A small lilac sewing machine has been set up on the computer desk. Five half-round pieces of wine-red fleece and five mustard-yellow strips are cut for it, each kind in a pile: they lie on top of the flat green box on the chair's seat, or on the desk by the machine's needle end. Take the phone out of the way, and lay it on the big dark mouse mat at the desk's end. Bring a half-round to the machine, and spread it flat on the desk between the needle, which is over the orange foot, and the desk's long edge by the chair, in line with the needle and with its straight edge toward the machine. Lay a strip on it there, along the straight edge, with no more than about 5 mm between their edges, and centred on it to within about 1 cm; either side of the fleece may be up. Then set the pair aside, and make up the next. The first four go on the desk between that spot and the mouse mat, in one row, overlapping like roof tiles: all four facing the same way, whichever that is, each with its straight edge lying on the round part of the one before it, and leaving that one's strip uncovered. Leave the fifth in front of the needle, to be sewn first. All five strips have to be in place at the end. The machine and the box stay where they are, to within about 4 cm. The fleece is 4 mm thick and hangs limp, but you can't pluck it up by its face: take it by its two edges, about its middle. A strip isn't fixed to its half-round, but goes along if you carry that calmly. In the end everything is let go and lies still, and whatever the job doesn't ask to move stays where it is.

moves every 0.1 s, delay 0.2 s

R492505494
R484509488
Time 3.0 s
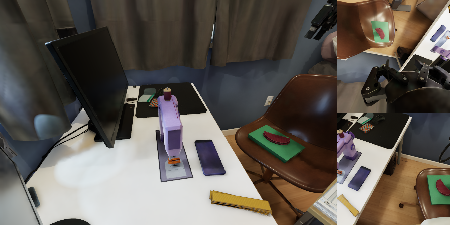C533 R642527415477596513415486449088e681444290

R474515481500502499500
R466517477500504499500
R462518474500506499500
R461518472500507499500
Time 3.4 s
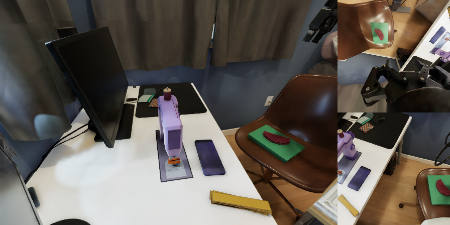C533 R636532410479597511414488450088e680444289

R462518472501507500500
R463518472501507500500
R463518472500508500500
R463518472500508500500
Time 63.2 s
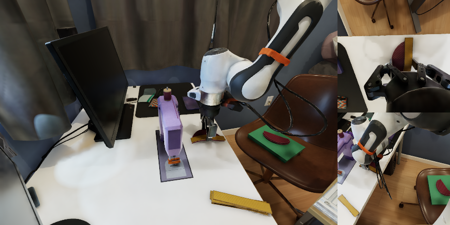C533 R539615372502600500508500400069e618467353

R494503502
R494500502
R494499502
R494498502
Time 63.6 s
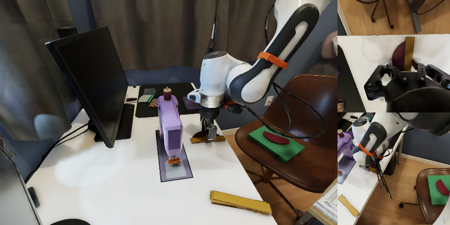C533 R539617372502600499509499400069e617468354

R495498502
R497499501
hold
hold
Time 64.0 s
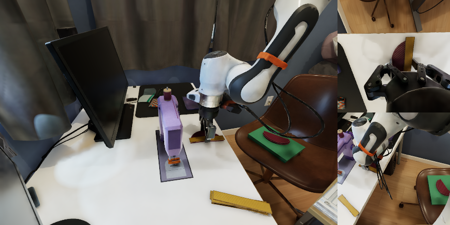C533 R537616373500600500509500400069e617468354

hold
hold
R501500500500500500520
R500499500500500500520
R501488500500500500519
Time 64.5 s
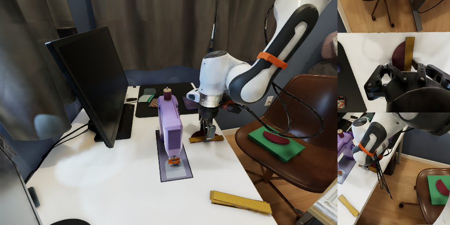C533 R537616373500600500510500400070e617468354

R501478500500500500509
R510466503
R519456504499502499500
R536460506499503498500
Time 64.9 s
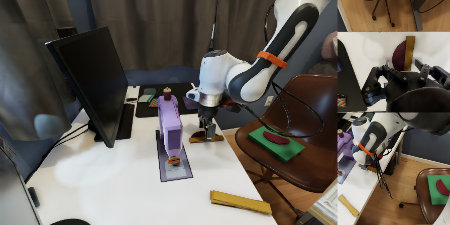C533 R536613374498600501510501401089e619466353

R550467507498504498500
R559477507498505497500
R561485506498507498500
R559489506498508498500
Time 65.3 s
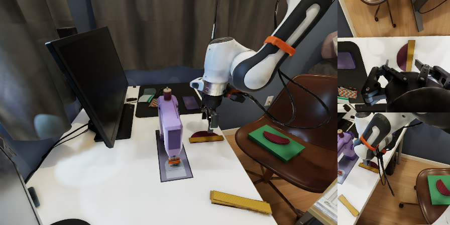C533 R543605379499600501508502400089e624461351

R556491505498508500500
R555493505499508500500
R555495506499508500500
R555497507499508500500
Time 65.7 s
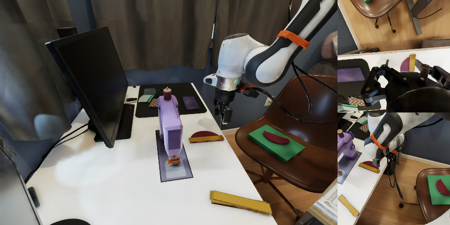C533 R559605385500600500500500400089e631456350

R554499508499508500500
R553502509500508500500
R552504508500509501500
R550507507500509501500
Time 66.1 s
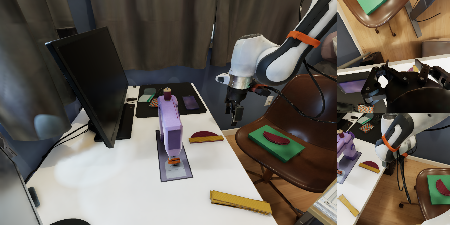C533 R571606389501600500494500400089e635454350

R550509507499508500500
R549511507499508500500
R547513508500508500500
R546516508500508501500
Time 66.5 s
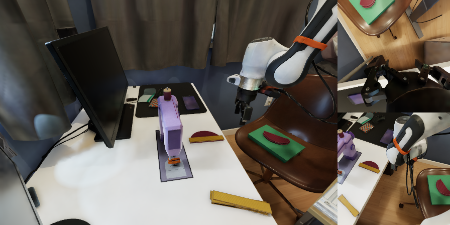C533 R585610394501600500486500401089e639454352

R544520508499508500500
R543523507499507500500
R542524508499507500500
R541525508499507501500
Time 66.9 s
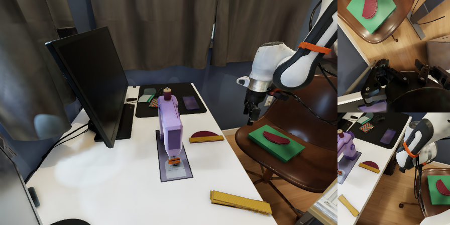C533 R597615398501600501478501402089e641455355

R541525508499508501500
R541525508499508501500
R541525508499508501500
R540525508499507501500
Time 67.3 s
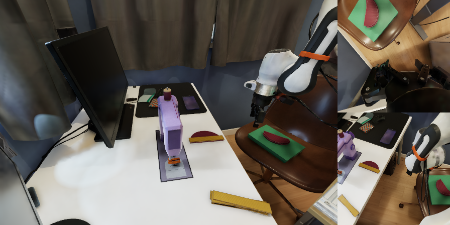C533 R609622403501600501471501404089e642459361

R540525509499507501500
R539525510499507501500
R538526512499507501500
R538526513500507501500
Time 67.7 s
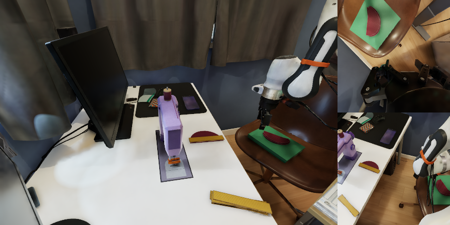C533 R623630406501600500463500407089e645464368

R537527514500508501500
R537527514500508501500
R537527514499508501500
R537527514499507501500
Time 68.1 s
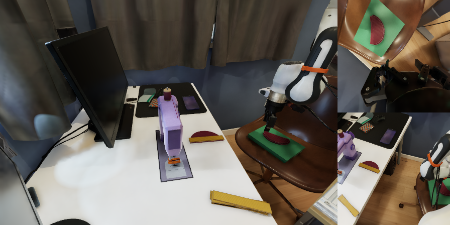C533 R635637411501600501456501410089e649470374

R537527514499507501500
R537528514500508501500
R536528514500508501500
R536528514500508502500
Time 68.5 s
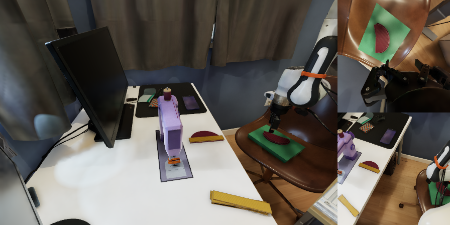C533 R645643415502600500451501413089e653476379

R535528514500508502500
R536528514500508502500
R534529514500508502500
R530533513500507502500
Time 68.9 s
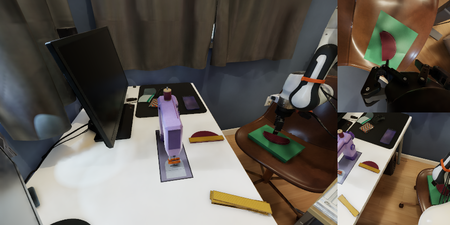C533 R657651419502600500444501417089e660483384

R525534512500505502500
R516529509500504502500
R508528506500503502500
R503525504500502503500
